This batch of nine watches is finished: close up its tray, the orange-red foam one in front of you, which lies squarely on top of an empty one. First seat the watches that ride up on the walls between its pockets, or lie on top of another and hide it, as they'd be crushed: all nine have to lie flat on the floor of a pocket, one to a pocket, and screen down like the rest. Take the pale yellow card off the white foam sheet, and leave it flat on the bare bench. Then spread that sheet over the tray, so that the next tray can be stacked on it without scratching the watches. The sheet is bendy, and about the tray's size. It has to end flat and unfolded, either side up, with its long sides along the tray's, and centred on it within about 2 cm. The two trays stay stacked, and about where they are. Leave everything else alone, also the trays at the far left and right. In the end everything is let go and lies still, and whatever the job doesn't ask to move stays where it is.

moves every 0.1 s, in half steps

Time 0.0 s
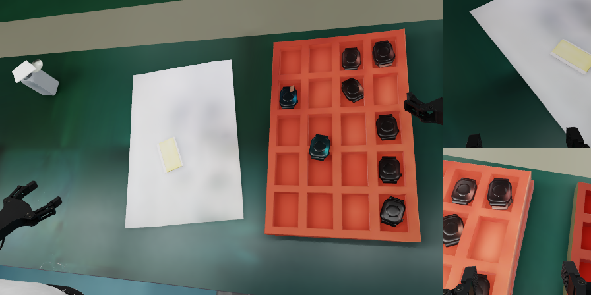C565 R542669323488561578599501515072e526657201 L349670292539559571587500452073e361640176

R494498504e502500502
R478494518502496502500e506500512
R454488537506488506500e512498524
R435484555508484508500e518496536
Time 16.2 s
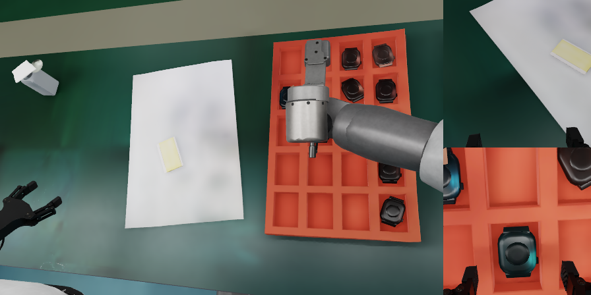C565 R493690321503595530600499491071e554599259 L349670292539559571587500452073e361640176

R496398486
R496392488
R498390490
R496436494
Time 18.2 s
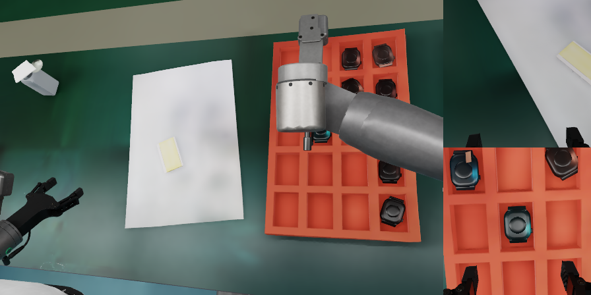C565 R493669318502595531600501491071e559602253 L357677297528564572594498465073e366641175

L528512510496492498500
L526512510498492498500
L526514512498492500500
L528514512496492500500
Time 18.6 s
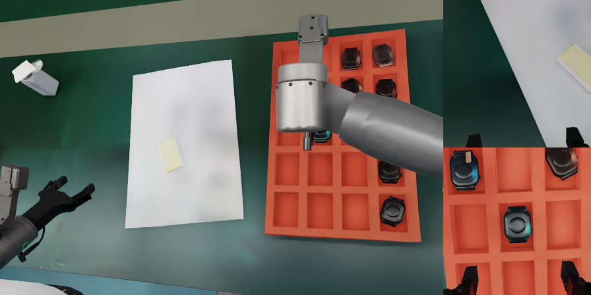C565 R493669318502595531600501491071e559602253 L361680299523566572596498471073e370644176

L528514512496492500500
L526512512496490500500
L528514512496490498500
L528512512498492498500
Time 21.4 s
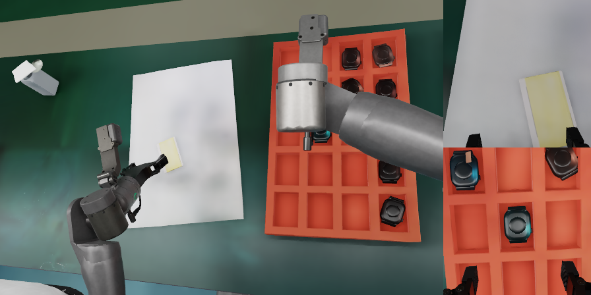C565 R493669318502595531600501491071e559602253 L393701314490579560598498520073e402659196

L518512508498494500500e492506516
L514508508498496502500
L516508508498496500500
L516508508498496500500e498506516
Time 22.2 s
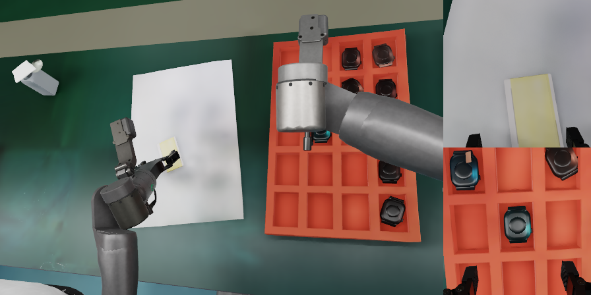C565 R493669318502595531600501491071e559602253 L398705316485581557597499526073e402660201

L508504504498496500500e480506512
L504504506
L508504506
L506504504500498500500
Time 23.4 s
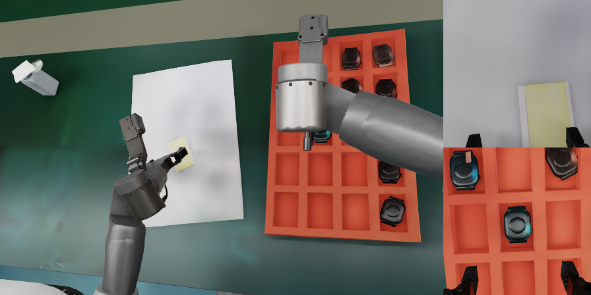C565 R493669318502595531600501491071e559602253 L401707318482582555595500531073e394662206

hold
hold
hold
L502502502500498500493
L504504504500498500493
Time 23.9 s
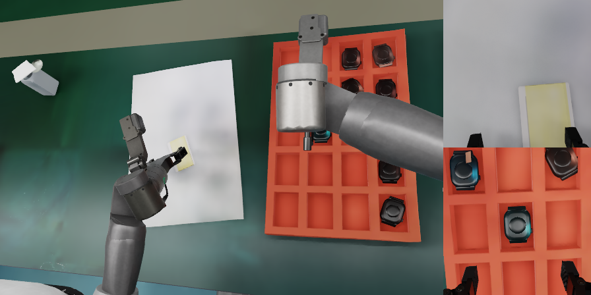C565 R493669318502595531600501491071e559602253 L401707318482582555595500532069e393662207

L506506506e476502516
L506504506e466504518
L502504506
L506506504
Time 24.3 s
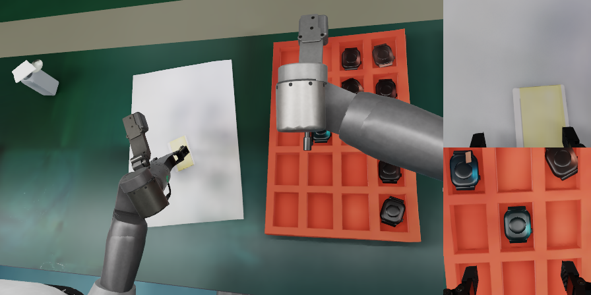C565 R493669318502595531600501491071e559602253 L402708319482582555595500532067e390663209

L504506504
L504506506e482502514
L504506506e480502516
L502504506
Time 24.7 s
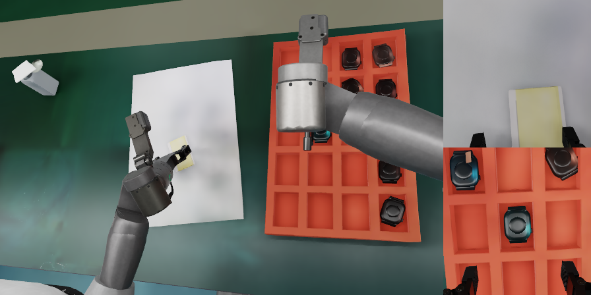C565 R493669318502595531600501491071e559602253 L403710320482582555595500532067e388663211

L506504504
L506506504
L506506504
L506506506
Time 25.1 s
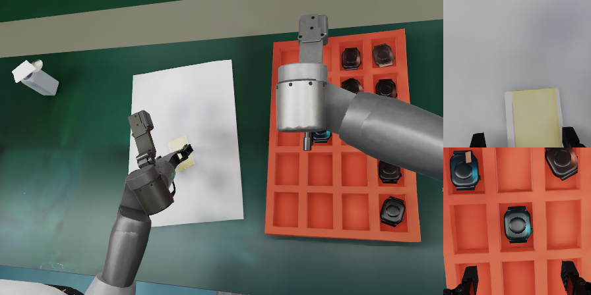C565 R493669318502595531600501491071e559602253 L404711320481582555595500532067e387663212

L508506506e492500512
L508506506e492500512
L504504506
L504504504
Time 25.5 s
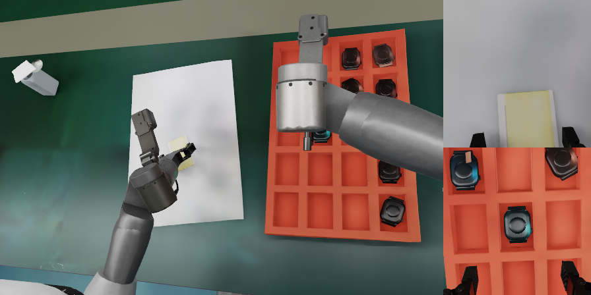C565 R493669318502595531600501491071e559602253 L405712322482582555595500532067e387663214

L504506504
L506506504
L506506504
L504506504
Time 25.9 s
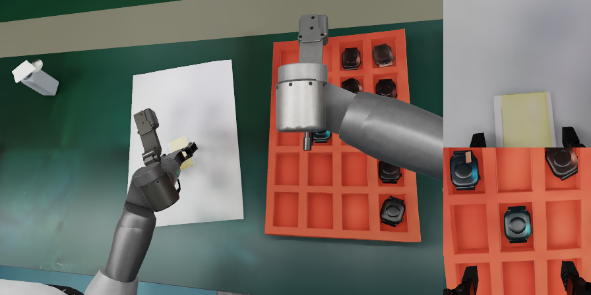C565 R493669318502595531600501491071e559602253 L406713322481582555595500532067e387663214

L502508502
L502508500
L500508500
L500508500e488500508
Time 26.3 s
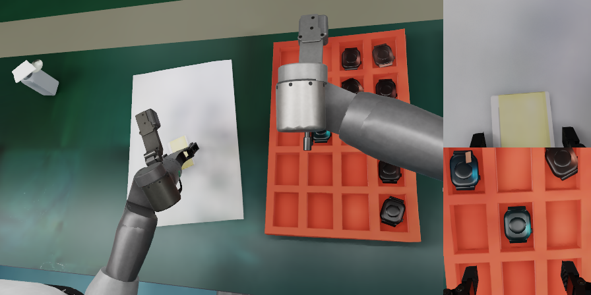C565 R493669318502595531600501491071e559602253 L406714322482582555595500532067e387663215

L500506500e488500508
L500500500
hold
hold
hold
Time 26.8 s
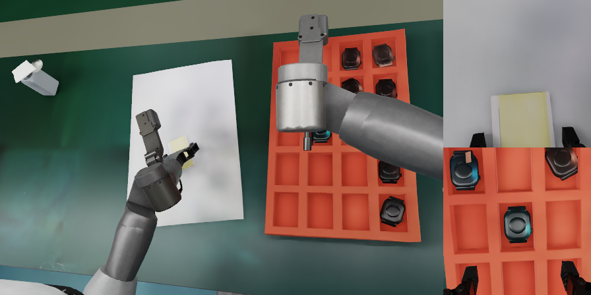C565 R493669318502595531600501491071e559602253 L406714322482582555595500532067e385663215

L500500500500500500474
L500498500500500500474
L498498500500500500483
L500498500500500500489
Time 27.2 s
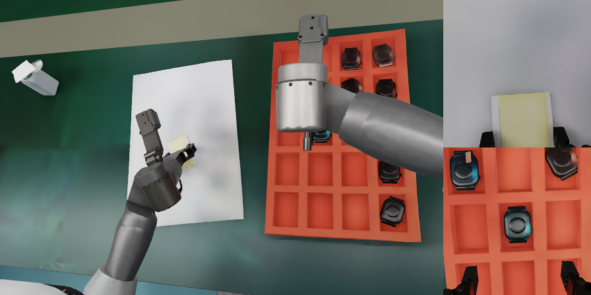C565 R493669318502595531600501491071e559602253 L406714322482582555595500532052e385663215

L478478498500500500489
L456456497500500500489
L452460501
L464478502
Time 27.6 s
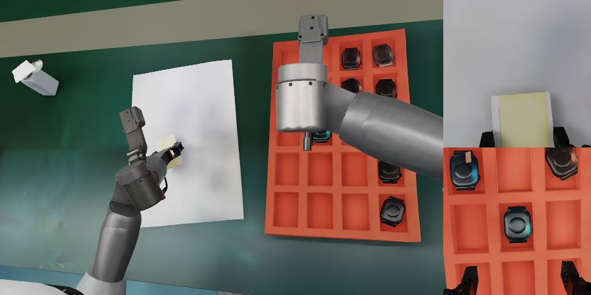C565 R493669318502595531600501491071e559602253 L399708322482582555595500532052e383663214

L472486498
L472486500
L472486500
L472486500
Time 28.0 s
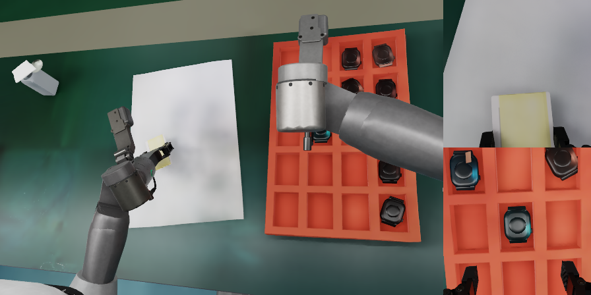C565 R493669318502595531600501491071e559602253 L394705322482582554595500532052e380662213

L474486500
L480488500
L482490500
L482490500
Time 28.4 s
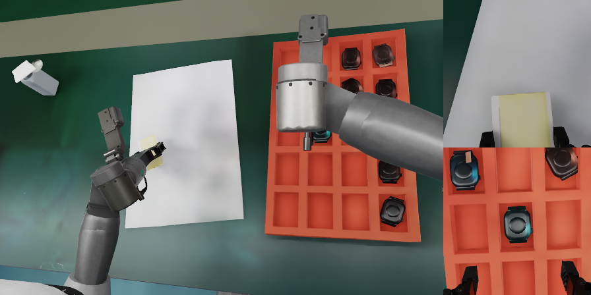C565 R493669318502595531600501491071e559602253 L390703322482582554595500532052e379662212

L482490500
L484490500
L486492500
L486492500
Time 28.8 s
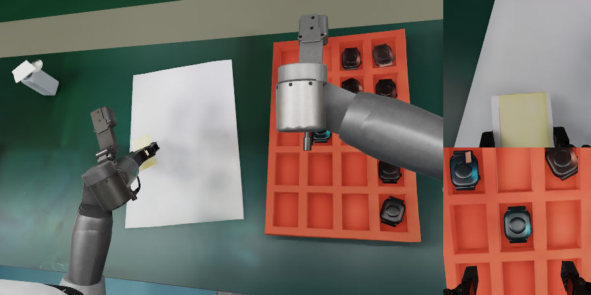C565 R493669318502595531600501491071e559602253 L387702321482582554595500532052e378662212

L488494500
L490494500
L490494500
L490494500
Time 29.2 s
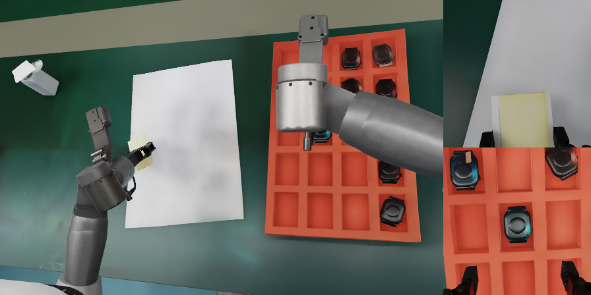C565 R493669318502595531600501491071e559602253 L385701321482582554595500532052e377662212

L492494500
L494494500
L492494500
L490496500e484496500
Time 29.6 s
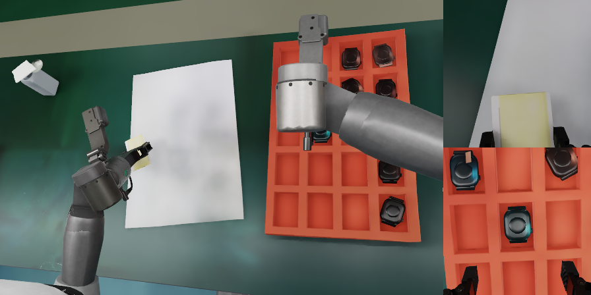C565 R493669318502595531600501491071e559602253 L383700321482582554595500532052e376661212

L492496500e484496500
L492494500
L494494500
L490494500
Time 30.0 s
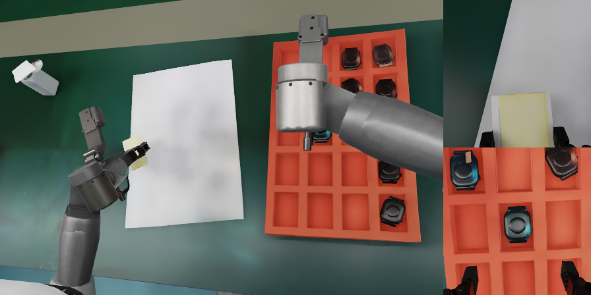C565 R493669318502595531600501491071e559602253 L382699321482582555595500532052e374661212

L490496500
L494496500
hold
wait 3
L466524498498494500490e482494494
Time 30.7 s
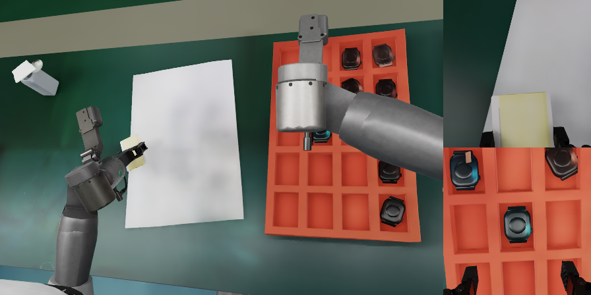C565 R493669318502595531600501491071e559602253 L380700321482582555595500532052e372660211

L384570493496480498490e444480485
L306594488498468500490e418468479
L316568486500470506490e430468483
L406530489498486506490e468484494
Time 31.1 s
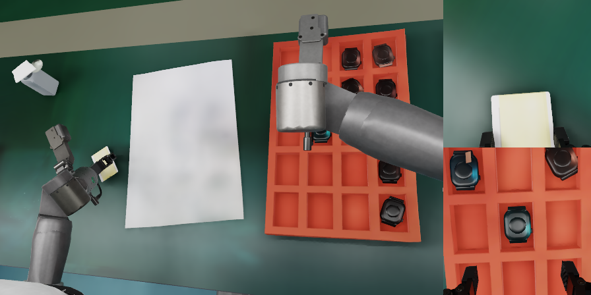C565 R493669318502595531600501491071e559602253 L351713320472582550588500548052e361656208

L480508496
hold
hold
hold
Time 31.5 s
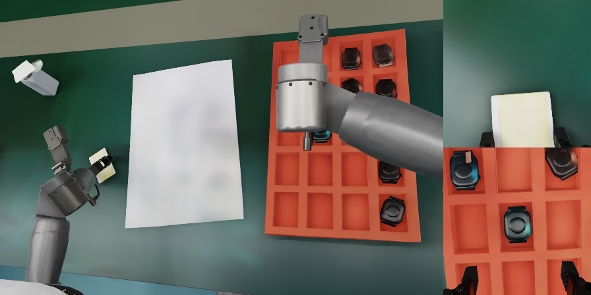C565 R493669318502595531600501491071e559602253 L350713319472582550588501548052e360655208

L500500500502500498515
L500500500502500498515
L502476492500498500512
L506450488
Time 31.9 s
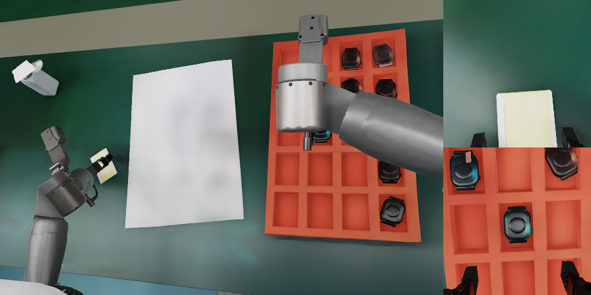C565 R493669318502595531600501491071e559602253 L350710318472582550587501549066e361655207

L514430484
L514422480
L510452490
L504484500
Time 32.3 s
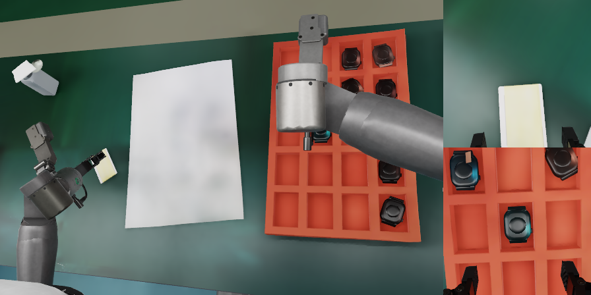C565 R493669318502595531600501491071e558602254 L352699316472582550587500549066e363656206

hold
hold
R494504504e496502506
R478516516496498502500e482508520
R456534529494496504500e464516538
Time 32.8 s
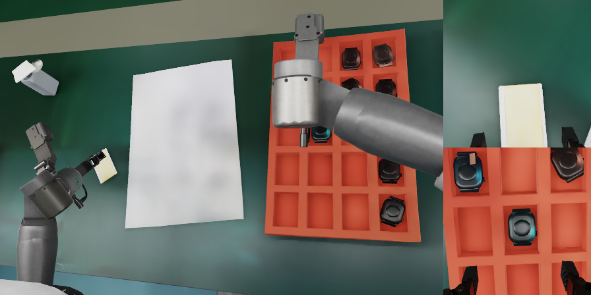C565 R490671321501595530600501492071e555603256 L352699316472582550587500549066e363656206

R433550539492494506500e443522549
R417562543488494506500e425528559
R403568541486494508500e411532559
R394572535486492508500e399534555
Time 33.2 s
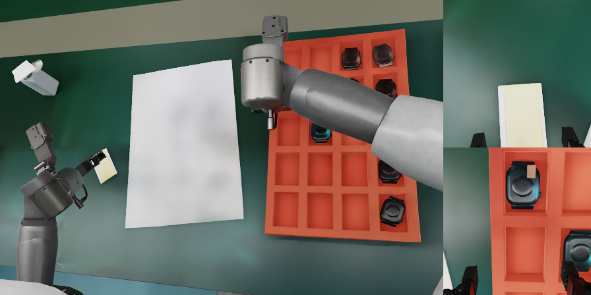C565 R473683329495597522600506496071e541608267 L352699316472582550587500549066e363656206

R390572527488492506500e393532549
R392568517488494504500e391528539
R400558507490494504500e398524529
R412546503492494504500e412520517
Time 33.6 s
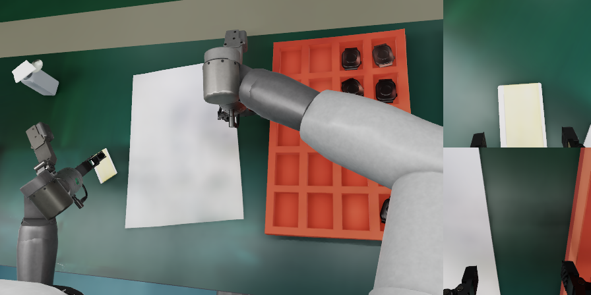C565 R451695332490598514600510500071e521613274 L352699316472582550587500549066e363656206

R434536499494496502500e430514511
R460522497e456508505
R484510498e480504502
R496502500
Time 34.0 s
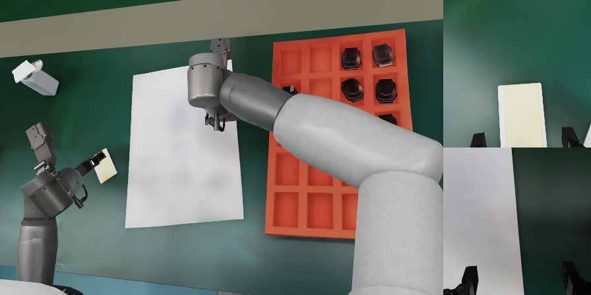C565 R445699332490599512599510501071e513615275 L352699316472582550587500549066e363656206

hold
hold
hold
R498506500498498500468
R498510500498498500468
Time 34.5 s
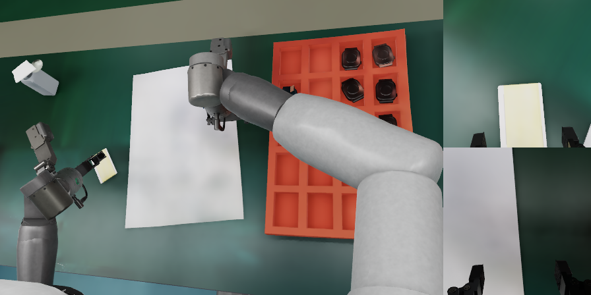C565 R445700332489599512599511502053e513616275 L352699316472582550587500549066e363656206

R498514500500498500479
R498514498500498500495e494534486
R498514496e492538484
R490516492
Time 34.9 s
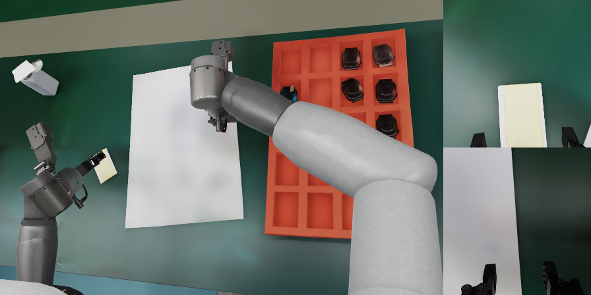C565 R445702332490599512599510503040e512620273 L352699316472582550587500549066e363656206

R496514498
R498514500
R498514498
R496514496e492520490
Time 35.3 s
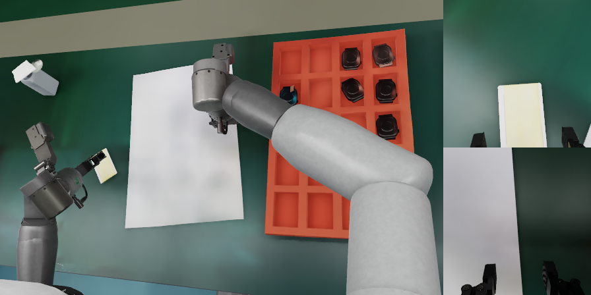C565 R444705332490599512599510503040e511621273 L352699316472582550587500549066e363656206

R498512498e492520490
R494514496
R496514498500498500500
R496514498
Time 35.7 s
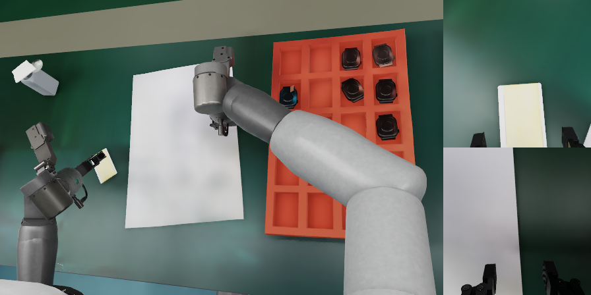C565 R444708332489599512599510503040e509624272 L352699316472582550587500549066e363656206

R498514498
R498514498
R498514498
R498514498
